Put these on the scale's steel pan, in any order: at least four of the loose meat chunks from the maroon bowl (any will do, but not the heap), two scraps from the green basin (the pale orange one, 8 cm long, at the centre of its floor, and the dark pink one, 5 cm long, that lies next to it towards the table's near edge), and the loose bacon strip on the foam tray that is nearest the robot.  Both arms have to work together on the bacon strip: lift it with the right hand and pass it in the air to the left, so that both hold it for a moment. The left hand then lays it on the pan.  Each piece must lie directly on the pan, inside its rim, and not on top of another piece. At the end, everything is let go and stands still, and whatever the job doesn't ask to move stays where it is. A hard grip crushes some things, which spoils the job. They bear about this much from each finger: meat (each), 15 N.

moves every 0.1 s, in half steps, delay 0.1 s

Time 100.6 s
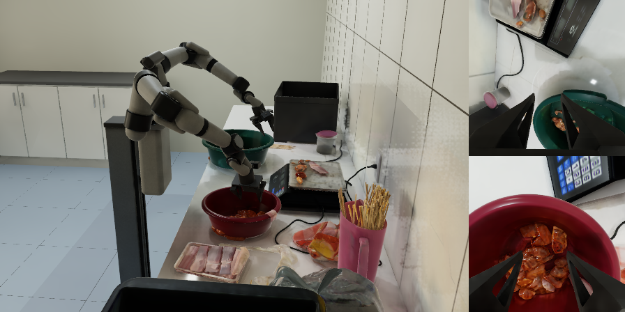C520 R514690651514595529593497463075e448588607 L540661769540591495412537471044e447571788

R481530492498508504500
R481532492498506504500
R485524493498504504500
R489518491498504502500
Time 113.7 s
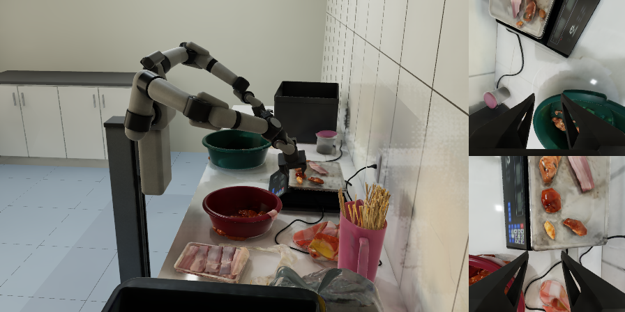C520 R557673670522590537597481487056e470593623 L540661769540591495412537471044e447571788

R440496469498476506500
R436496469498470506500
R450500472496478504500
R450500470496478504500
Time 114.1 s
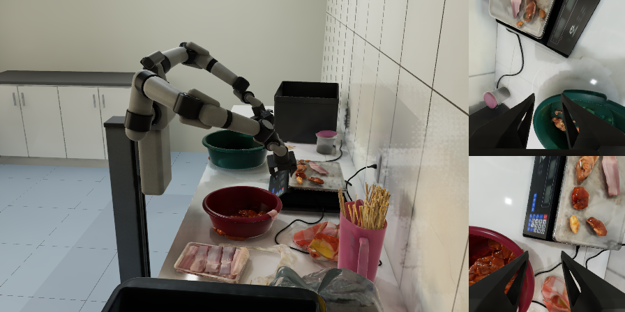C520 R545673665513591539598483506056e463590617 L540661769540591495412537471044e447571788

R438498473496468506500
R450498474496476506500
R450502470496478506500
R436502473498470506500
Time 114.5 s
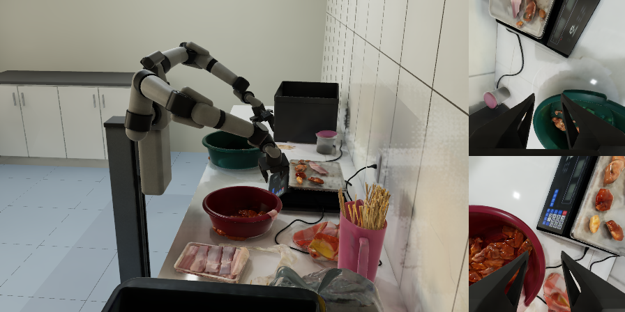C520 R537673660506592539597485521056e458587614 L540661769540591495412537471044e447571788

R448504476498478506500
R452508470496476506500
R440510471496466506500
R456510476496478506500
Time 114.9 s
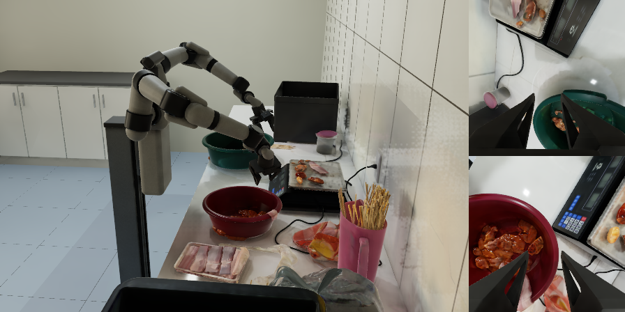C520 R525674656495592538590487543056e453586611 L540661769540591495412537471044e447571788

R456518474496480506500
R446524476496468506500
R434538469493462508500
R436548467493462510500e497526488
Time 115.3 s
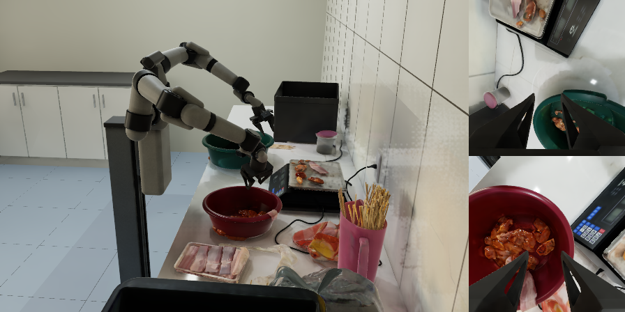C520 R516677652486593534579489561056e451587609 L540661769540591495412537471044e447571788

R444552470493464508500e505532490
R450554472495464508500
R458554477498466506500
R469552484498472506500
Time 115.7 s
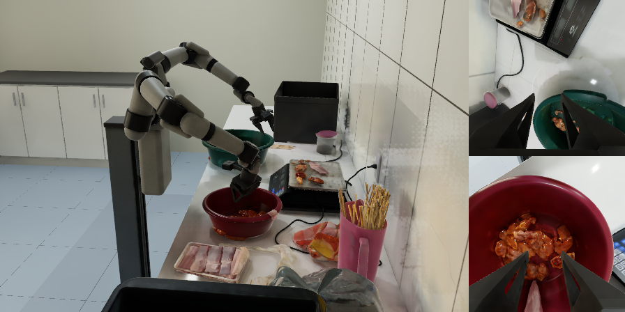C520 R505686646475593526562495578056e452591608 L540661769540591495412537471044e447571788

R478542494498478504500
R486534497498482502500
R490528497500486500500
R494522498500490500500
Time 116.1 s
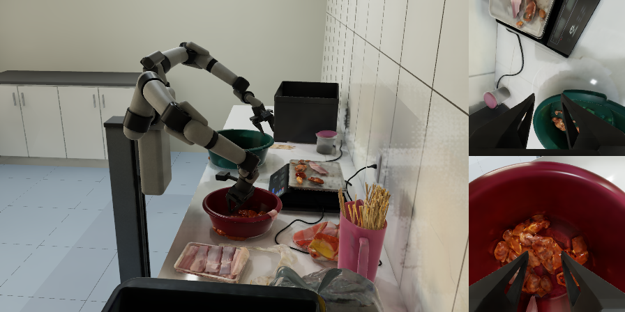C520 R499696643468593518546498589056e455597608 L540661769540591495412537471044e447571788

R494518498500492502500
R498514498500492500500
R498514498500494500500
R498512500500494500500
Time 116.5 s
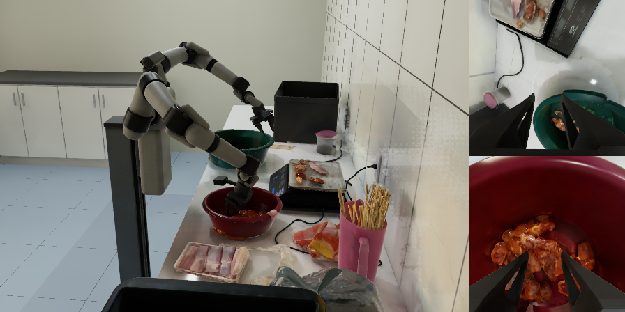C520 R497699642466593516540499592056e456599609 L540661769540591495412537471044e447571788

R498512500500494500500
R498512500500494500500
R500508500
R502502500
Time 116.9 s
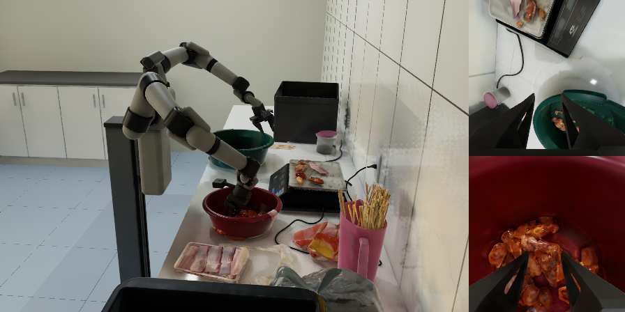C520 R496702642465593514536499593056e457601609 L540661769540591495412537471044e447571788

R504500500
R506500500
R506500500
R504500502
hold
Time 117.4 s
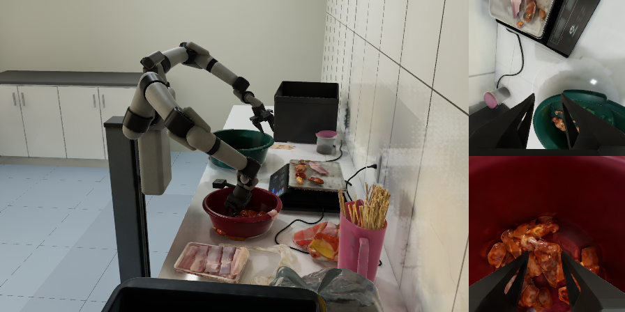C520 R497702642465593514536499593056e457601609 L540661769540591495412537471044e447571788

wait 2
R502506500
R502512500
R502514500
R502514502
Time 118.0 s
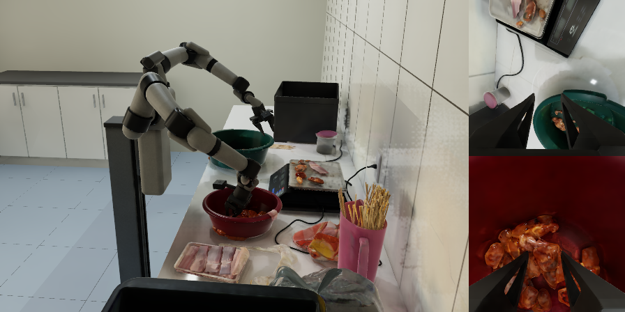C520 R497703642465593514536499593056e458602609 L540661769540591495412537471044e447571788

R504512500
R502512500
R502514500
R502514500
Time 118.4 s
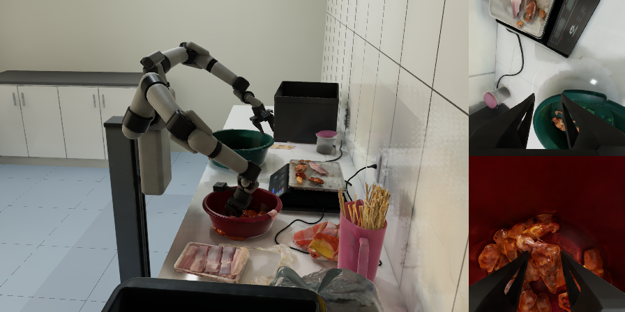C520 R497706642465593514536499593056e458604610 L540661769540591495412537471044e447571788

R500512500
R500512500
R502512500
R500512498
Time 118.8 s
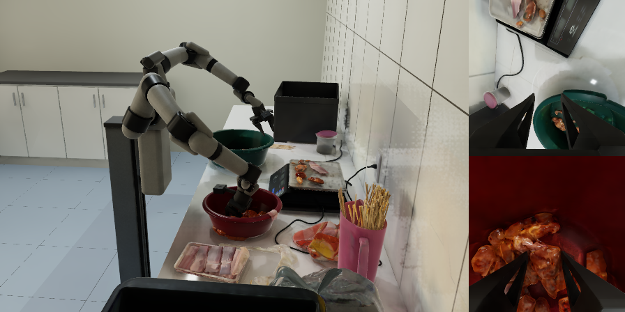C520 R497707643465593515536499593056e459605610 L540661769540591495412537471044e447571788

R500500500
R500500500
R500498500
R500496498
R498496498
R498496498
R500494500
R500494498
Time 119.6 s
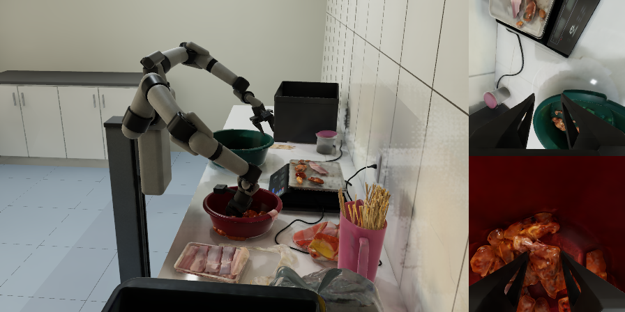C520 R497707643465593515536498593056e459605610 L540661769540591495412537471044e447571788

R500494498
R500496498500500500495
R498498500500500500495
R498498498498500500494
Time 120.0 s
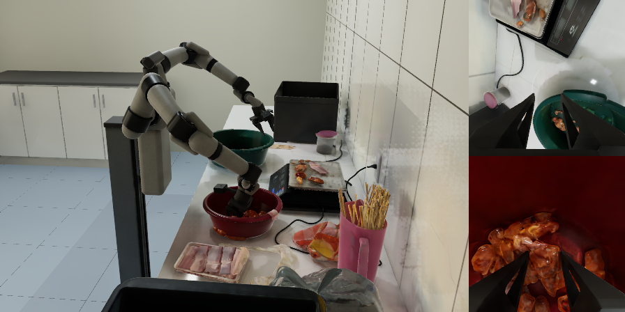C520 R498707643466593515536498593053e459605610 L540661769540591495412537471044e447571788

R498498498498500500494
R500498498500500500494
R500500498500502500494
R500500500500500500494
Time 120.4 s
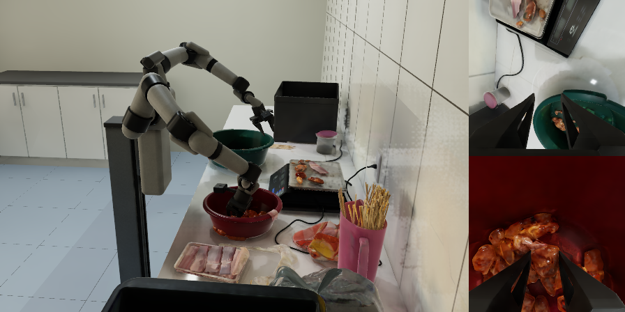C520 R498707643466593515535498593044e459605610 L540661769540591495412537471044e447571788

hold
hold
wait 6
R500478500
R502454500500502500500
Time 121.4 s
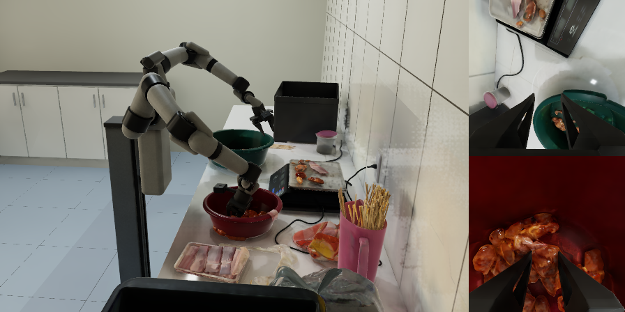C520 R497706643466593515536498593042e458604610 L540661769540591495412537471044e447571788

R525422510502512496500
R543406519503520492500
R556404526503526490500
R560410531505526490500
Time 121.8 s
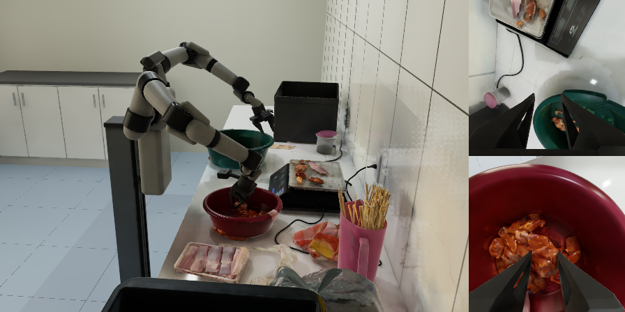C520 R502694646469593520543495590042e456597609 L540661769540591495412537471044e447571788

R554438526505520492500
R546458524502514494500
R525480514500508498500
R511492507
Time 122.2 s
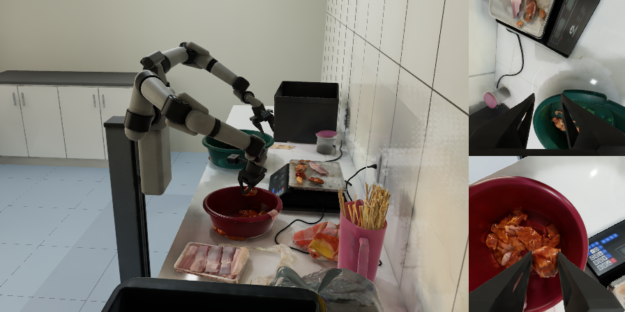C520 R512680651477594527556490582042e455591610 L540661769540591495412537471044e447571788

hold
hold
hold
hold
hold
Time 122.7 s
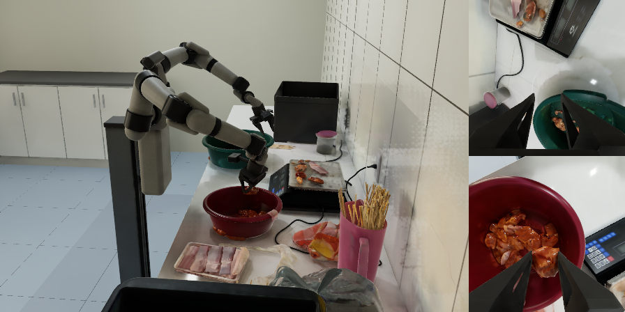C520 R512680652477594527556490582042e455590610 L540661769540591495412537471044e447571788

hold
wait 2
R521490512502508498500
R540480523504514494500
R556478532505516492500
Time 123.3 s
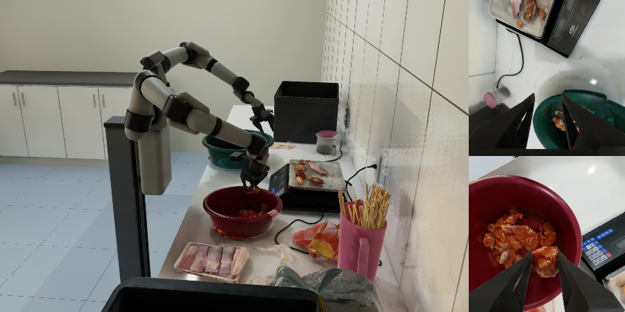C520 R514679652478594527559490580042e456590610 L540661769540591495412537471044e447571788

R559480537504518494500
R563482539504518494500
R561488541504514494500
R561492539504514494500
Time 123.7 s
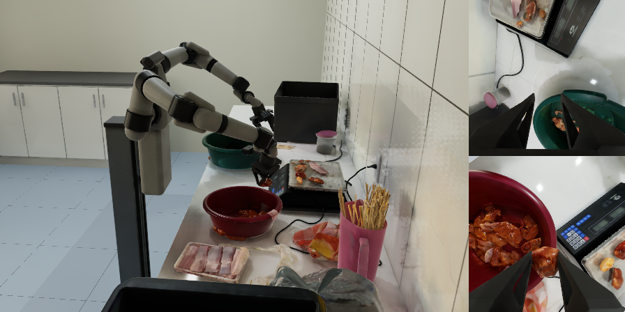C520 R528674660488594533569484571042e460591614 L540661769540591495412537471044e447571788

R559496541504514494500
R532500527504508498500
R534502529504508498500
R552502530504512496500
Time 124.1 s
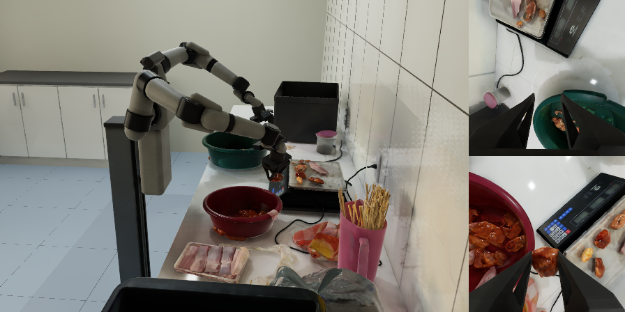C520 R538673666493593536574481564042e466594618 L540661769540591495412537471044e447571788

R563500541504512494500
R536502533502506496500
R536506529502508498500
R552506528502512496500
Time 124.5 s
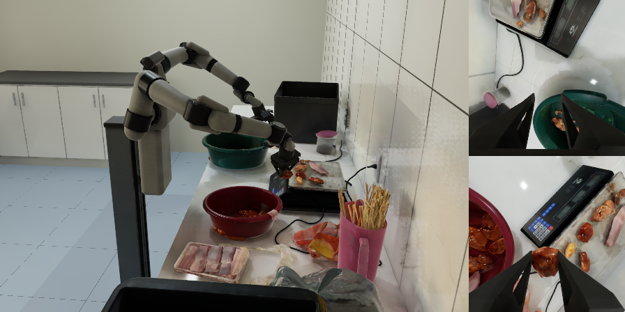C520 R549672672499592538579477557042e471597624 L540661769540591495412537471044e447571788

R563506537502514494500
R534506531502506496500
R534506529502506496500
R552506528502512496500
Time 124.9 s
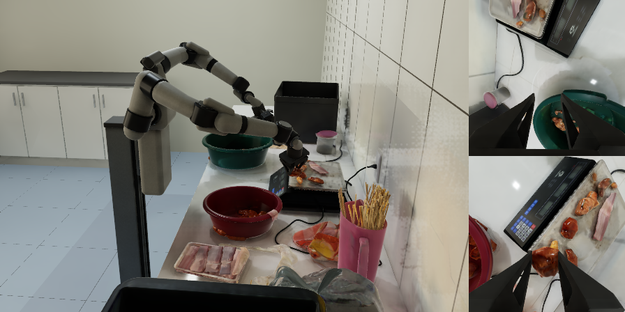C520 R558672678504592540583474550042e476600630 L540661769540591495412537471044e447571788

R563504539502512496500
R531506535
R529510534500504498500
R550510530500510496500
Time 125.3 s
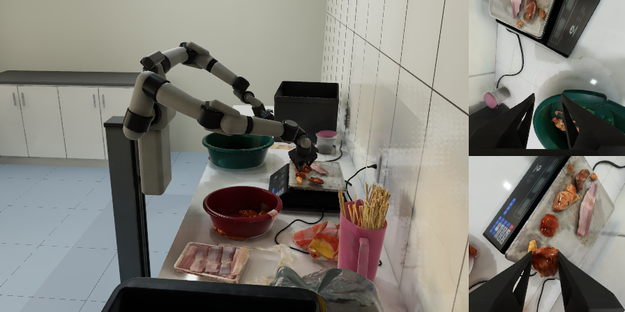C520 R569672683510591541585471543042e481603640 L540661769540591495412537471044e447571788

R557510541502510496500
R527512538
R515518541502502500500
R526518528502508498500
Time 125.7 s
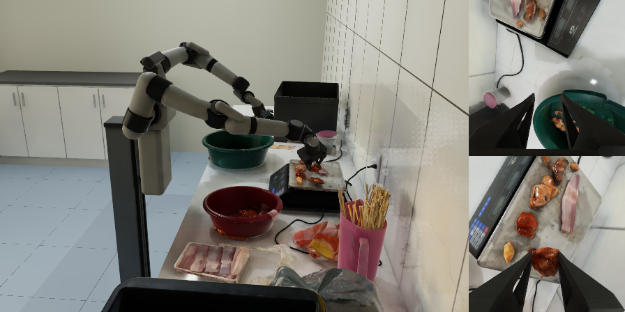C520 R579672688516590541588468536042e485607652 L540661769540591495412537471044e447571788

R529514520502510496500
R520516522502506498500
R515514519500504498500
R513510517
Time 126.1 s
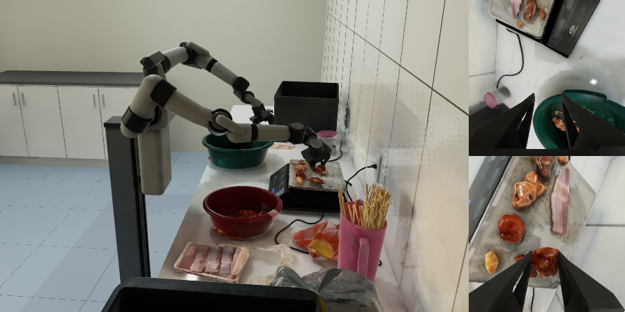C520 R585674691520589542589466529042e487615655 L540661769540591495412537471044e447571788

R509506513500500498500
R503508514502500498500
R501514512
R506512504498502496500
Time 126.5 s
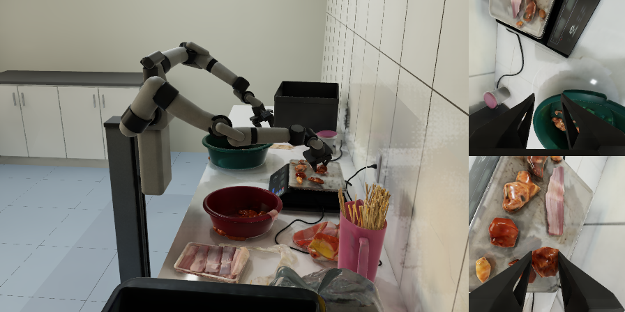C520 R586675693521588542590466526042e487619657 L540661769540591495412537471044e447571788

R505512508500502496500
R508508505
R510502499500502496511
R504500502500500498511
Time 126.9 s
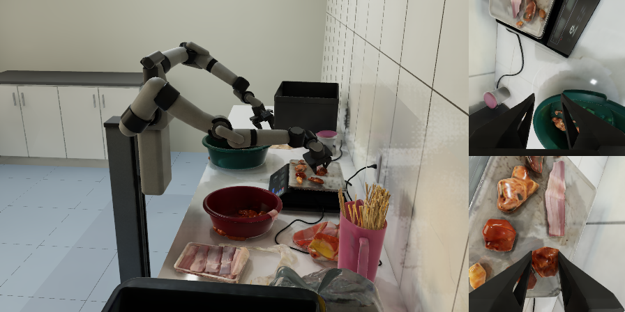C520 R587678693523588541591466524044e487621659 L540661769540591495412537471044e447571788

R501498508500498496507
R502498504
R504498496
R506496494
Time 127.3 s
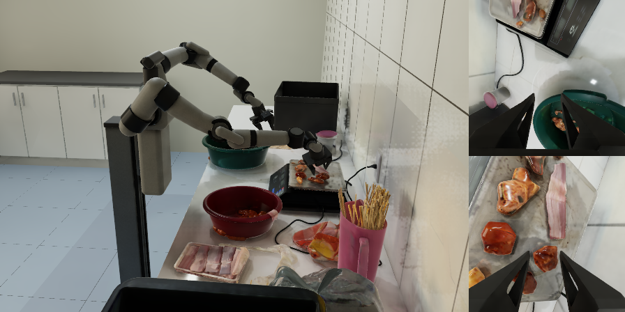C520 R587679694522588542590465525052e487622659 L540661769540591495412537471044e447571788

R504496500
R502496500
hold
Re500504506
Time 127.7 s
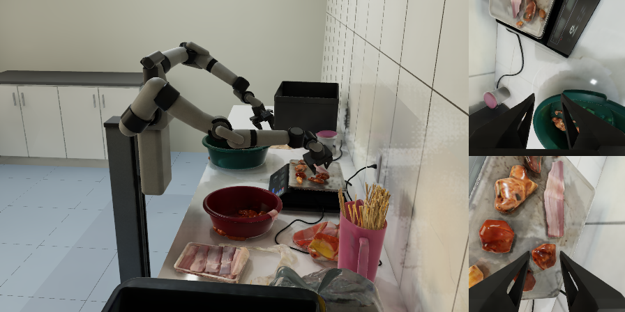C520 R587678694524588542590464524052e487621659 L540661769540591495412537471044e447571788

Re499504508
Re501504508
R498506502e501504508
Re501502510
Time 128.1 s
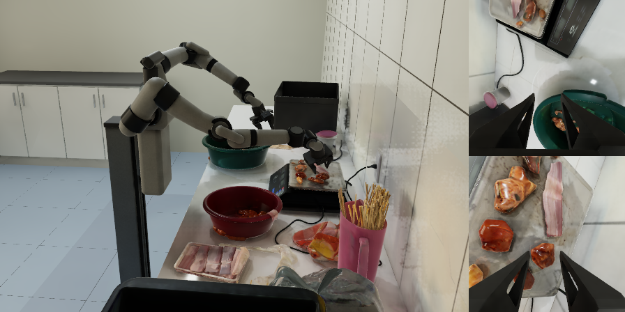C520 R588677694524588541590463524052e487621658 L540661769540591495412537471044e447571788

R498504502
R496504504
hold
hold
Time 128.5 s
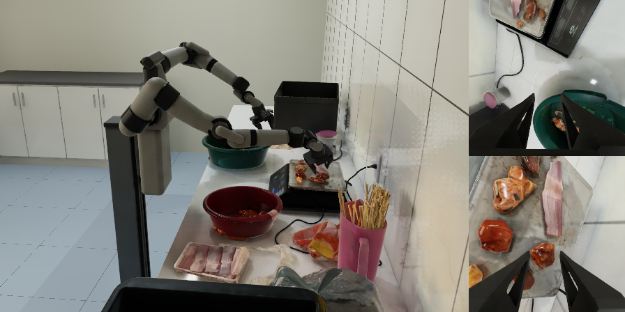C520 R588678694524588542590464524052e487621659 L540661769540591495412537471044e447571788

hold
hold
R500478500
R498458498
R499430484
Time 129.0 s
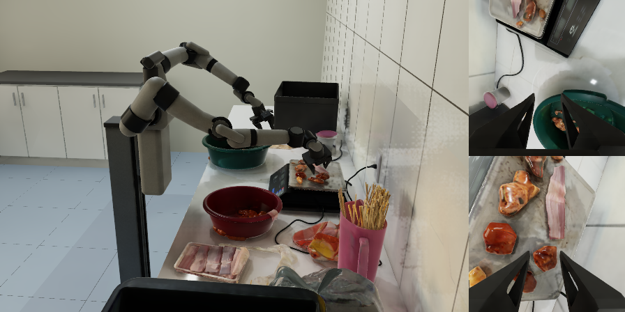C520 R586677695522588543590465526052e486620657 L540661769540591495412537471044e447571788

R490446475
R477446460496506498500e476508402
R458440449e462526377
R436438443e454506376
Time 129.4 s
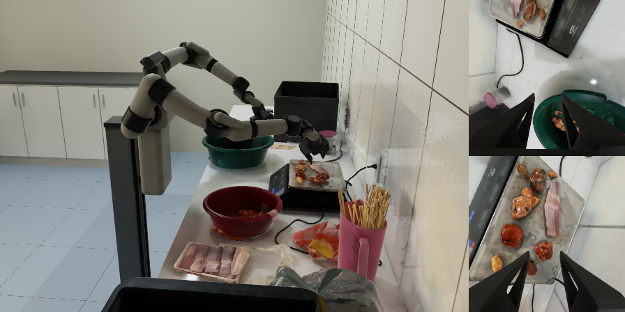C520 R582664694524587542589463525052e484613644 L540661769540591495412537471044e447571788

R429452438
R434452441
R461468463
R487488483
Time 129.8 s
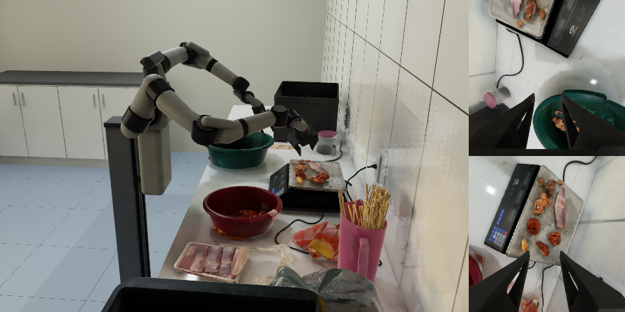C520 R570653684525587542589463525052e475612625 L540661769540591495412537471044e447571788

R494504500
R494506502
R494506502
R494506502
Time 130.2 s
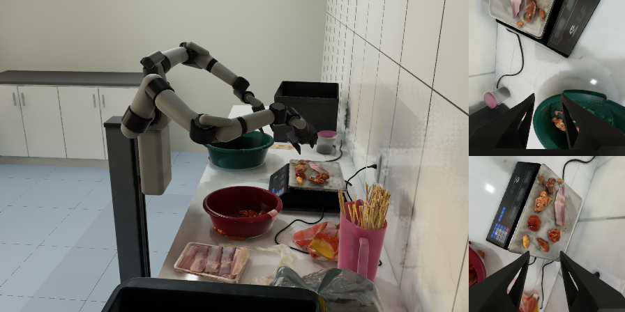C520 R569652683525587541589463524052e474611623 L540661769540591495412537471044e447571788

R496504502
hold
hold
hold
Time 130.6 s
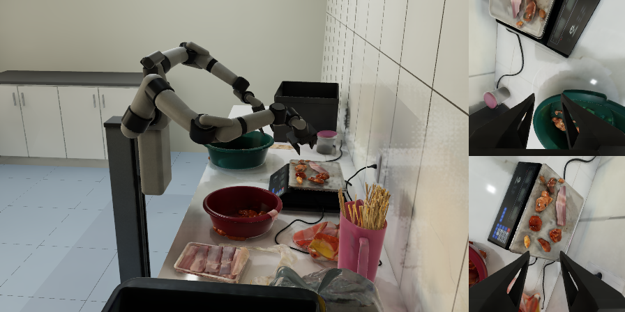C520 R569652683524588541590464524052e474611623 L540661769540591495412537471044e447571788

hold
hold
hold
hold
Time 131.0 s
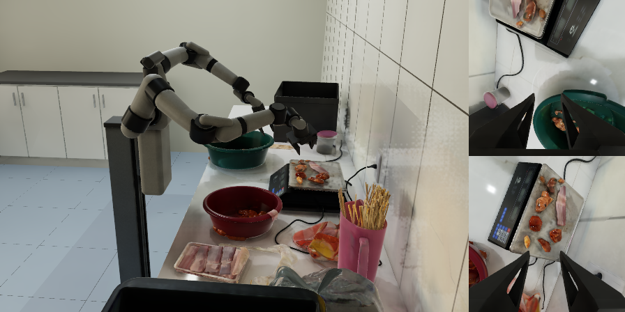C520 R569652683524588541590464524052e474611623 L540661769540591495412537471044e447571788

hold
hold
hold
hold
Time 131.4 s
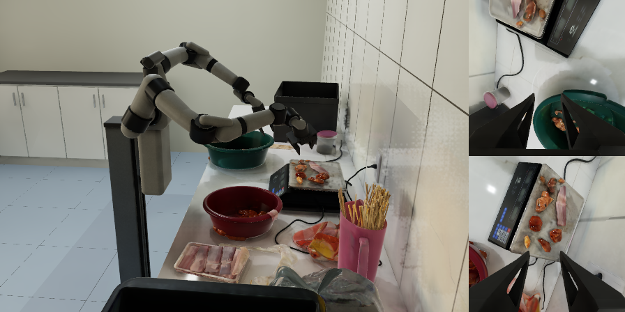C520 R569653683524588541590464524052e474611623 L540661769540591495412537471044e447571788

hold
hold
hold
hold
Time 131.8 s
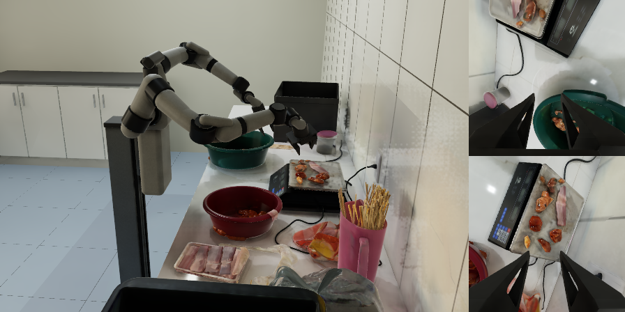C520 R569653683524588541590464524052e474611623 L540661769540591495412537471044e447571788

done
